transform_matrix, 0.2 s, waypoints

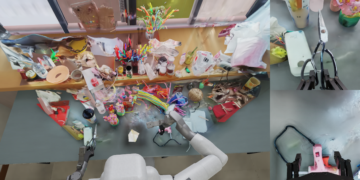R 358 -234 97, 0 18 -98, 99 10 2, 68. L 244 299 95, 80 -11 -59, -12 -99 2, 19. Camera 73 -28 1323, 46 -2 -89, -5 -100 0
right matrix: -0.103 0.995 -0.003 0.358 0.979 0.102 0.178 -0.234 0.177 0.016 -0.984 0.097; gripper: 0.068
left matrix: 0.585 -0.124 0.802 0.244 -0.056 -0.992 -0.113 0.299 0.809 0.021 -0.587 0.095; gripper: 0.019

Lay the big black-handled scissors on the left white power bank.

right matrix: -0.136 0.991 -0.012 0.363 0.985 0.137 0.109 -0.259 0.110 0.003 -0.994 0.083
left matrix: 0.647 0.022 0.762 0.253 0.018 -1.000 0.014 0.341 0.762 0.004 -0.647 0.088; gripper: 0.000
